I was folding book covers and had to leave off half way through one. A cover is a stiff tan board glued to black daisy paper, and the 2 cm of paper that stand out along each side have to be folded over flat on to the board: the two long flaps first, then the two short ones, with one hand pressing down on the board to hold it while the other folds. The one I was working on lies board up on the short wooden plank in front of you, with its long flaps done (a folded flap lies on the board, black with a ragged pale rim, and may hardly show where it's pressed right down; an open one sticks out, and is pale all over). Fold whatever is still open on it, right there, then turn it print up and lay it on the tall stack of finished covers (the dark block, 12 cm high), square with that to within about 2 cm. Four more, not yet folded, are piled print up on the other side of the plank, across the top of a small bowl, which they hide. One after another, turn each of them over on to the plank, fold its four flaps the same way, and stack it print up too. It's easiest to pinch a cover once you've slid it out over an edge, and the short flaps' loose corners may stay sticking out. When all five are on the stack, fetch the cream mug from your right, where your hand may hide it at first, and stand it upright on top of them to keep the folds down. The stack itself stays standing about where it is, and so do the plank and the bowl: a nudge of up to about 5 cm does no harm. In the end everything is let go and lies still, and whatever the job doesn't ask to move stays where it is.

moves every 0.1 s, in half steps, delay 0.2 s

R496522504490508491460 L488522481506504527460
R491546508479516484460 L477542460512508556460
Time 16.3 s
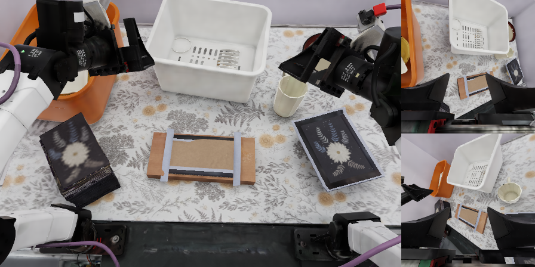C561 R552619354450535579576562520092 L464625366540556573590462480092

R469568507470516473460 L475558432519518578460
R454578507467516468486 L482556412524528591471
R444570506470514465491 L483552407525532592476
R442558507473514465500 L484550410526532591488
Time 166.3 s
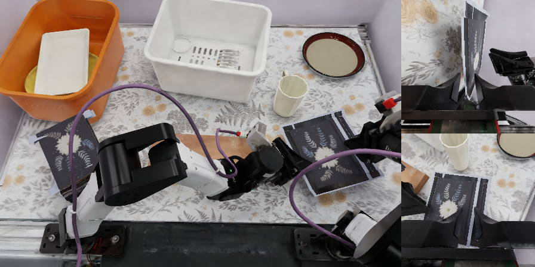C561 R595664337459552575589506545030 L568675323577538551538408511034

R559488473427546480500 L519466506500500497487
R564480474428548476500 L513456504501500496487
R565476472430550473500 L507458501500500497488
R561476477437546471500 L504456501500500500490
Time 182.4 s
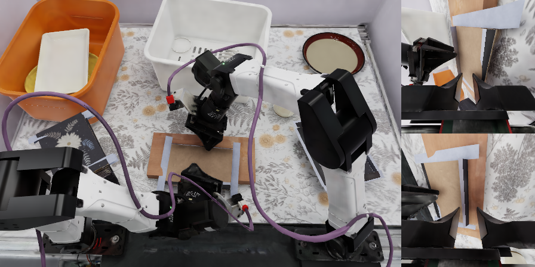C561 R504679340456587479511528595039 L499678321532552579495585447026

hold
hold
hold
hold
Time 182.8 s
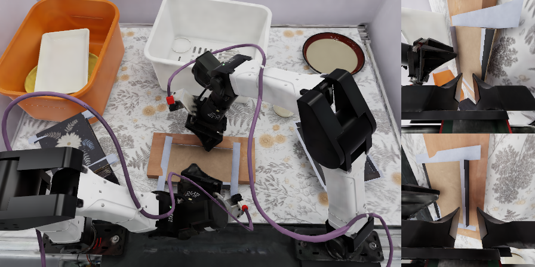C561 R504679340455587478510529595039 L499678321532552579495585447026

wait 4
R499498501 L503506500500498497500
R500500503 L506514500500498494500
R497490495501502501500 L503520500
R495480488 L500526500499500499500
R495474479 L496528496
R494464473504504501500 L491528495
R488464471506504503500 L490530493495502506500
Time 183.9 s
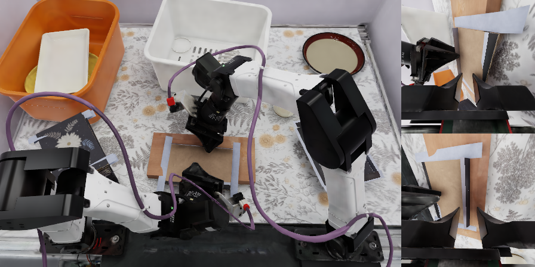C561 R504680339456587477510530595039 L500678322532548582498586450026

R484470473509504505500 L488532492493502507500
R483482483510504504500 L488528492493502507500
R488496489510504504500 L487524491492502509500
R497514489503504500500 L481524491492502512500
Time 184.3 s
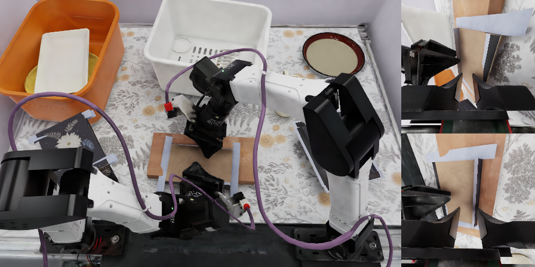C561 R503677334455587478509529595040 L500678322532547582499587451026

R505528488498504493500 L478522491491502516500
R503490497501504496500 L471496487492498515500
R499456501503506497500 L464470484492494515500
R495456490503506500500 L450460460495496512500
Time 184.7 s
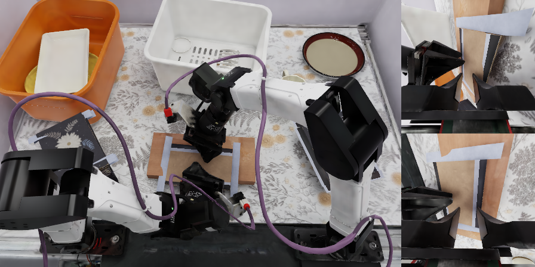C561 R503679332455587478509529595040 L499678322532548582498587450026

R488458481506506503500 L446454441500496506500
R486468471507504504500 L426470436502510513500
R488482462507504504500 L399488450507520525500
R494502473504502501500 L372500469510518528500
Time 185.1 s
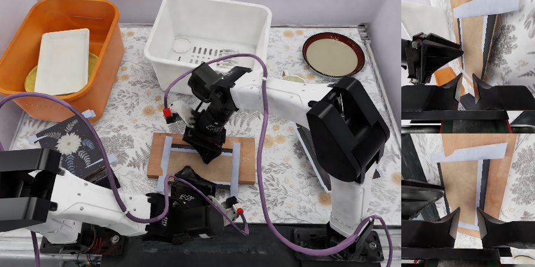C561 R502676329455587477509530595040 L494674314532553579493584446026

R497512492 L367506475511518526500
R496508507504504501500 L401514470508518515500
R496506510 L428524473507518504500
R498502509 L471538490506514500500
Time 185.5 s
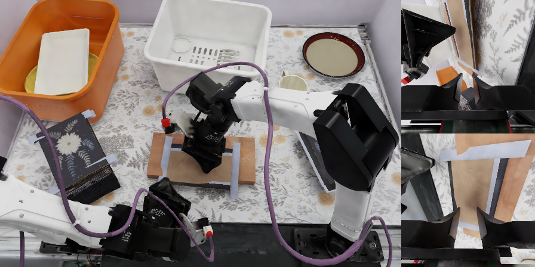C561 R503678324456586476508530595040 L478674307538555574479583448026

R498502509 L506544505505514497500
R498498509 L527532527505508497500
R496496510 L536520538507508498500
R496496510 L532506542504506498500
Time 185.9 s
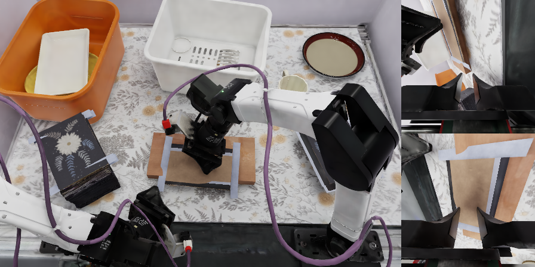C561 R503679324455586476508530595040 L474682307542556572474583451026

R498496509 L528498541504506498500
R498496509 L522494533504504498500
R500496508 L514498526
R502496507 L504502520501502501500
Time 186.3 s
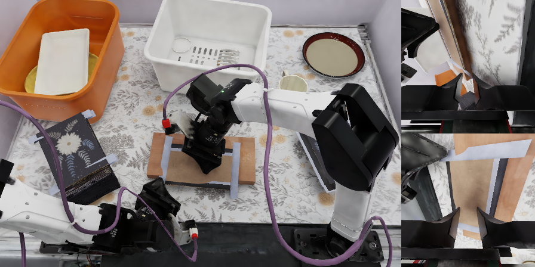C561 R502679324455586477509530595040 L476683314540555573475584451026

R500496506 L497504516500498503500
R500496503 L498504509
R500496503 L497504503
R500496503
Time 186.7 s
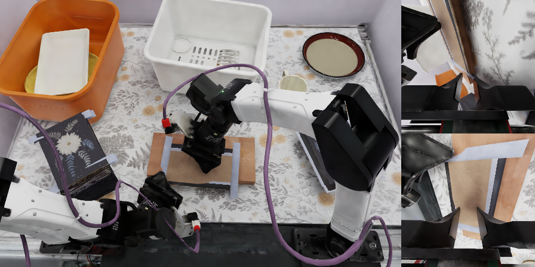C561 R502679324455587478510529595040 L476683317538555574474583451026

R499496501
R497496500
R497496500
R499496501
hold
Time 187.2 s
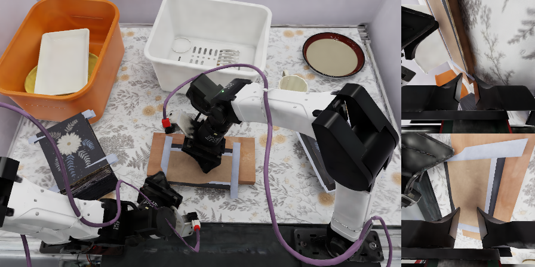C561 R502679325455587478510529595040 L476684317539556574474583451026

hold
hold
hold
hold
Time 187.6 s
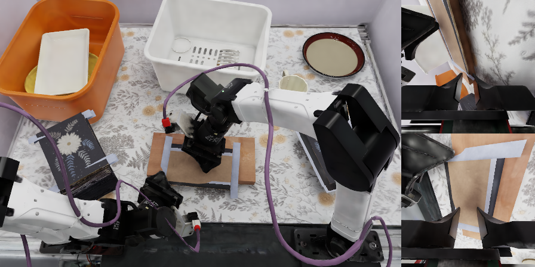C561 R502679325455587479510529595040 L476684317539555574474583451026

R497510503 L496484499502500504500
R495520503 L493470496502500510500
R496526502 L504454498502500504500
R500532500 L520442502501502499500
R507534495496500496500 L546450506501502493500
R509532492495500493500 L561460509502504489500
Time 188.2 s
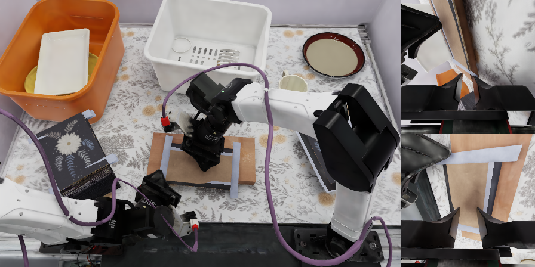C561 R501679326453586480509527596040 L476679317539555574474583451026

R509534490494500492500 L579468517502504486500
R511534488494500492500 L588470522502502483500
R511528491494500492500 L575484518502502486500
R511522491494500492500 L563494513501500484500
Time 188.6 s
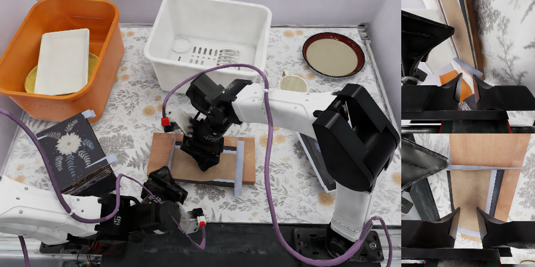C561 R501679326453586481509527596040 L482678319539555574473584452026

R513516488492500491500 L530514505498502496500
R516512485491500489500 L500530500497500506500
R516488488492500491500 L493508496495502509500
R515460492494500492500 L487490491491502513500
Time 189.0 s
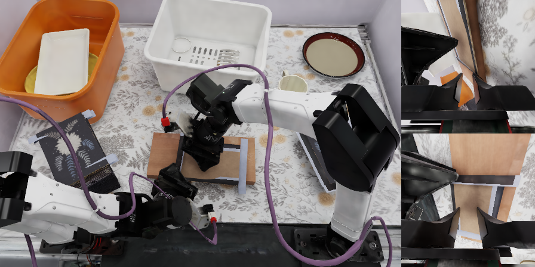C561 R501679326453586480509527596040 L485679321538553576474585454026

R524446494505504494500 L485474484480498504500
R531434498517506496500 L485460481474494493500
R548436494531510501500 L490458478464488471500
R563450489541514505500 L484468475457484461500
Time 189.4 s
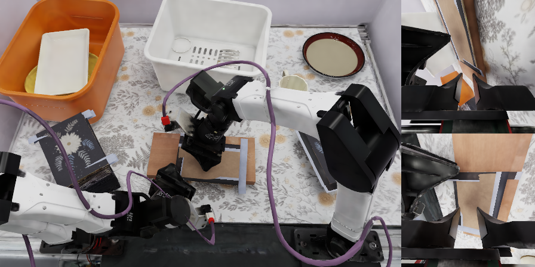C561 R503673326454587483510525596040 L484676320538557573474582450026

R577472477544516502500 L477488477450482460500
R574480477547516504500 L476500479447482460500
R567480482551516506500 L483504483442480459500
R564484485554516505500 L492502485441478458500
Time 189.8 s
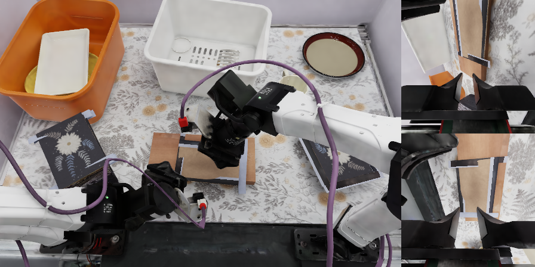C561 R514664321450587504515504599040 L480671319545560566496575434026

R563488487558516501500 L498506487437472462500
R561494485562516497500 L504506490436468464500
R549504487563514487500 L517496493436464472500
R538512491561512477500 L524490497439464481500
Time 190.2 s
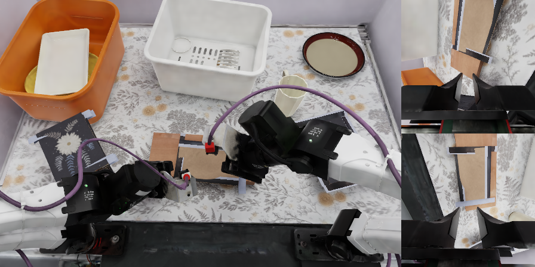C561 R525660314447580528518478596040 L476672320546567558520555419026

R518520498559512470500 L538486496440466492500
R509528502560514463500 L544486496443470498500
R500530503563512462500 L551488494444472503500
R493528502569512462500 L553488494444472506500
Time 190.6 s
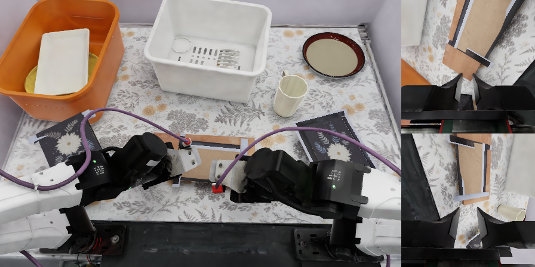C561 R527661308453574547510451587040 L479672322539579547538532413026

R486528495572506468500 L565482502444470503500
R480526490575502473500 L576480509445470502500
R482550481565496481500 L573496517454472497500
R484572475556490486500 L569514519464476495500
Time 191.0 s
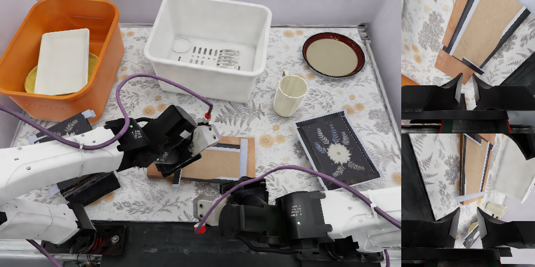C561 R523667303464567565493428569040 L489671326530590530549513414026

R487576502536490489500 L540534509477486496500
R483570528522490490500 L520542502487492496500
R483532555513496498500 L511532497493496496500
R487506569511500499500 L508526494496498496500
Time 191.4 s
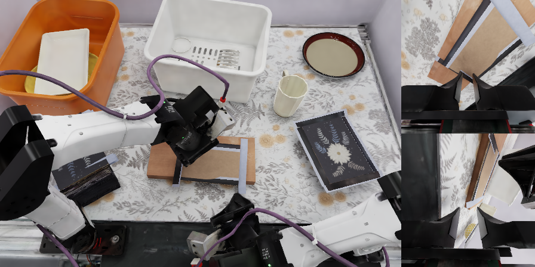C561 R522680300464558573479419555040 L495676329527594521556503417026

R494500561510500498500 L502522491494498497500
R498502547507500495500 L502518491494500497500
R500504533507500495500 L502512491
R504506525505500494500 L504508493496502499500
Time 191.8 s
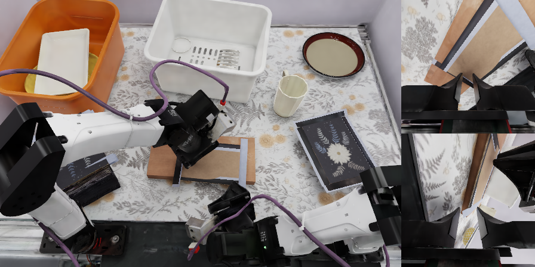C561 R521681309466556576481417552040 L495679329527594522556503417026

R510508522505502494500 L502508491
R514512520504504493500 L500510492494500500500
R514512515504504493500 L498510490493500502500
R512512511504502493500 L498508490493500502500
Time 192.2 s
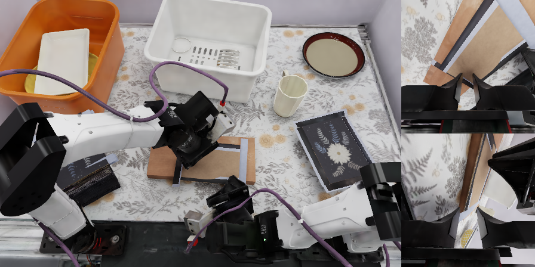C561 R520680312466555576481416551040 L495680329528593522556503417026

R512512508502502491500 L500506492
R513512506502502491500 L500506492
R513514506502502491500 L500504492
R513514506502502491500 L500504492
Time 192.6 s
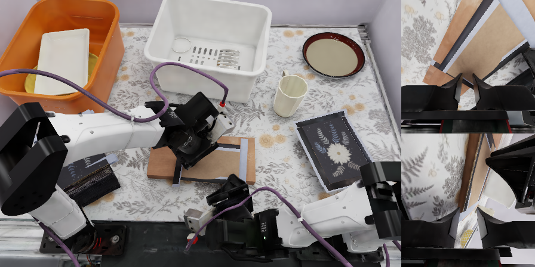C561 R520680312466554577482416551040 L495680329527594521556502417026

R513512506502502491500 L501502493
R512510505503502494500 L500500494
R507504504
hold
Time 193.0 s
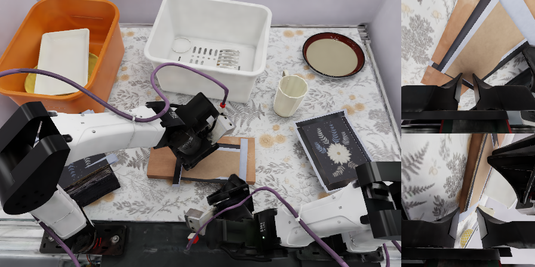C561 R521682313468555577479417551040 L495681328527594520556501417026

hold
hold
L503496503
L503496503
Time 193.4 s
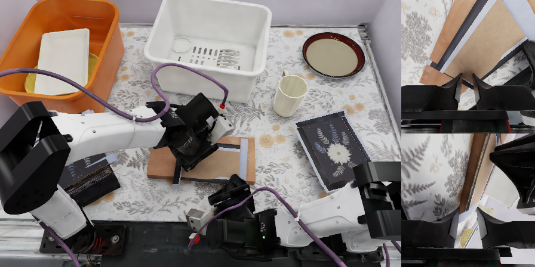C561 R522682313468555577479417551040 L495681327527595519556500417026

L503496503
L503496503
R516498503 L503496503
R527498506500498500500 L503496503
R540498506500498497500 L506506505503500497500
R537494506500498497500 L509516508
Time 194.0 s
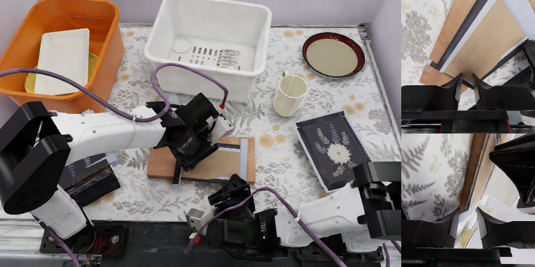C561 R524683313469555577478417551040 L495681327527595519556500417026

R511472502 L507522507
R499460499499498499500 L503528503
R486450498497498500500 L501528501
R474444499497496503500 L499530499500500500500
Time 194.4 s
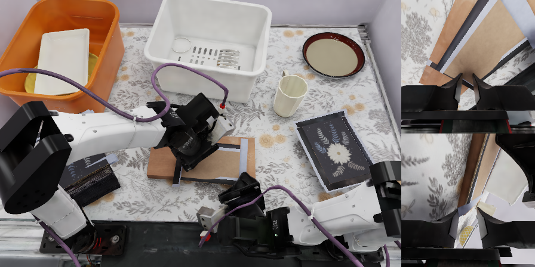C561 R529681315470555578477416550040 L496681328527594519556500417026

R454454507499496507500 L496530496
R439466515499494510500 L493532496
R429476522498494511500 L493534496
R423482523496496513500 L493534493
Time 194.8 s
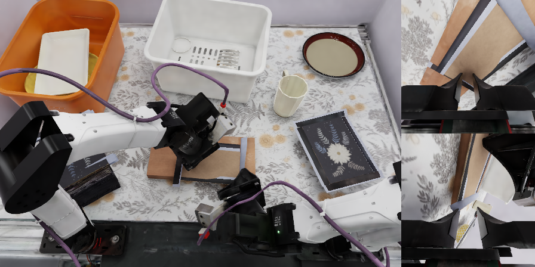C561 R526676316470554578477416549040 L496681328529594520556500417026

R429494517495494514500 L493530493
R436504512495494514500 L491526495
R470522503495494503500 L487522491497500506500
R498536496493496493500 L482518487495500509500
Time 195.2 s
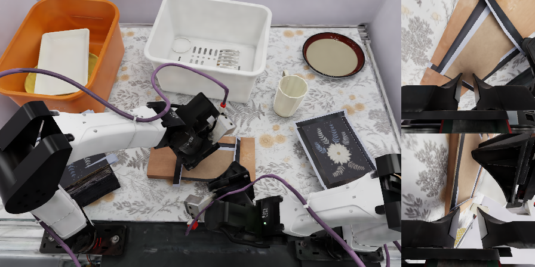C561 R521676320470553579479415549040 L496681328529594520556500417026

R498488493494500500500 L484486491496492507500
R495450493492502509500 L483452495499486504500
R484450464492506536500 L501446535510446498500
R465452437494510567500 L523444577523412489500
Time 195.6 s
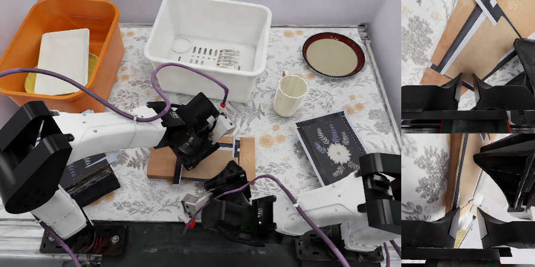C561 R521677321472553580477415548040 L495681327527595518558499418026

R451476411493506574500 L535458601530386484500
R449496398493502571500 L536476607529376483500
R456528426493498547500 L538500593525388487500
R462556453494494527500 L540508578521402492500
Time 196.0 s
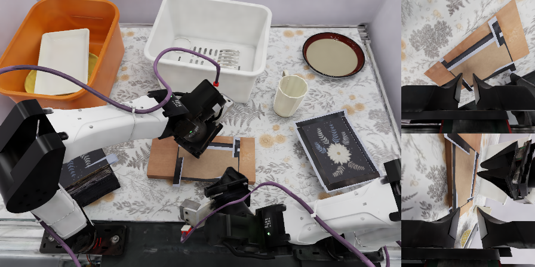C561 R515672310458545579500413550040 L501673338521591536586501449026

R472556499496494510500 L539512562519430493500
R478542528497492503500 L534514546515452495500
R480512541497492506500 L516522525510474498500
R480498544497494506500 L508526518508490500500
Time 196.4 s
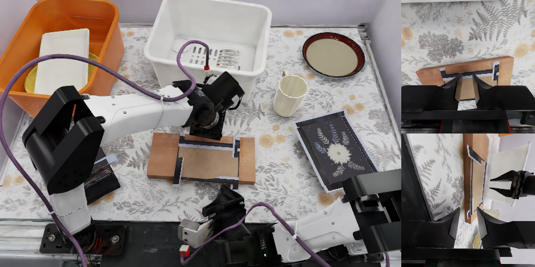C561 R514681307455544578502413550040 L507676348508588547599499485026

R483498531496494504500 L501524511507496501500
R487502521496494502500 L496522507507498504500
R488506508494494500500 L490522505506498505500
R489506498494492500500 L486522501505498507500
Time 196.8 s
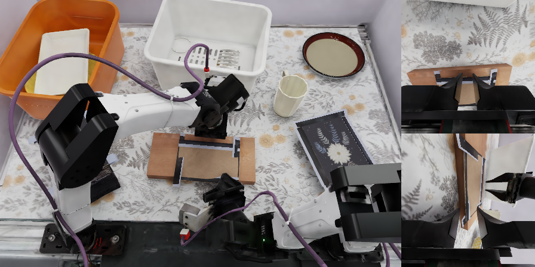C561 R514681315457542580505413549040 L509678349508588548599497489026

R485506492493492502500 L486520501505498507500
R485504492495492503500 L486518501505498507500
R485504492495492503500 L486516501505498507500
R487504491495494503500 L486516501505498507500
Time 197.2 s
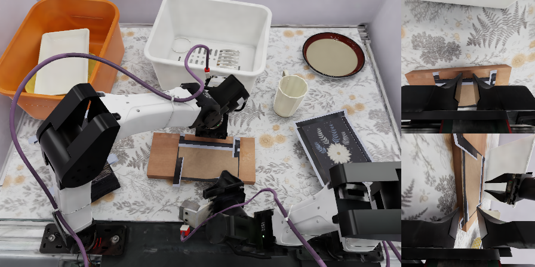C561 R514681316457543580504413549040 L509679349508588548599497489026

R490504493495494503500 L487514499503498508500
R494504495 L492508500
R496502496
hold
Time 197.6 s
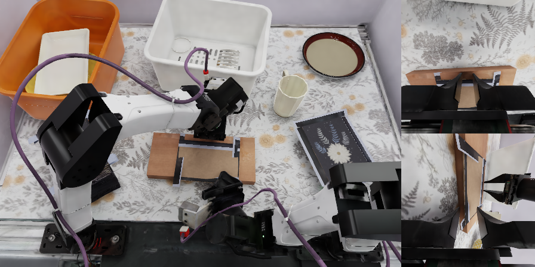C561 R513682315455544578504414551040 L507681349504587549600500490026

hold
hold
hold
hold
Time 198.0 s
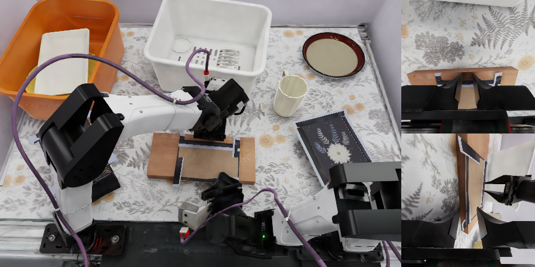C561 R513682315454545577504414552040 L507681349504587550600501490026

L503496497501500496500
L504496496503498494500
L502494486503498494500
L500496479
L500496470
L497498465
L495498463494502500500
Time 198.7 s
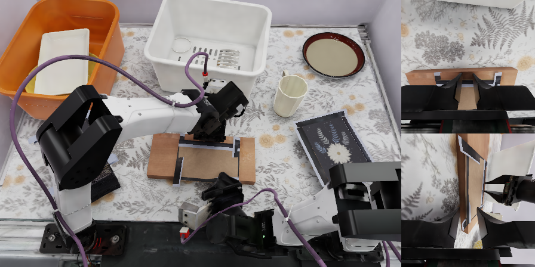C561 R513682315454545577504414552040 L507681348504585552600500492026

L492498466493504502500
L488494471492504503500
L484492473490504505500
L483474480489504506500
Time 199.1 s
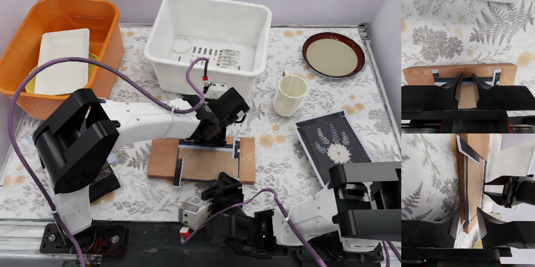C561 R513682315454545577504414552040 L507681346505585553600500491026

L484456491489506506500
L492432485487512502500
L506408484488516495500
L507394447489534485500
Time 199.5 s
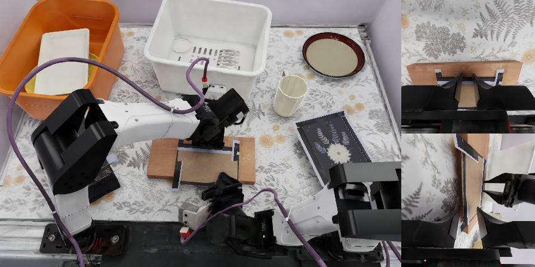C561 R513682315454545577504414552040 L505680344501587550599504491026

L499388414489550479500
L486382383492562476500
L477388364493568475500
L478392360494570473500
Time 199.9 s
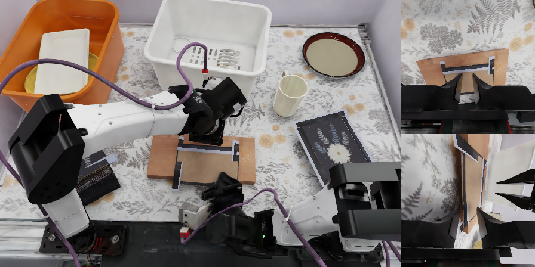C561 R513682315454545577504414552040 L505665336516587547597495476026

L475396363494570471500
L477396361497574468500
L476394358498576466500
L475390354502578462500
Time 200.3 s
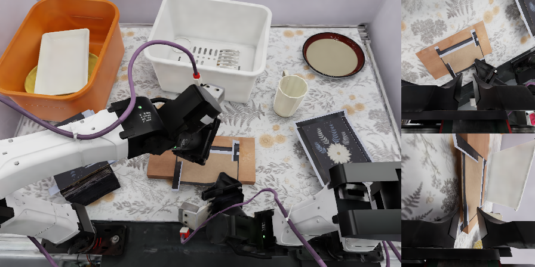C561 R513682315454544577504414552040 L502647317544581539583481448026

L475386354503580457500
L470378353504582453500
L470370353508582449500
L472368354510582447500
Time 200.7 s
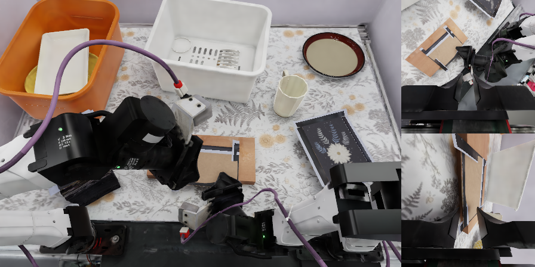C561 R513682315454544577504414552040 L498628297571566523555468423026

L473362356511582443500
L474366370510576444500
L475378381508570449500
L480392405507558456500
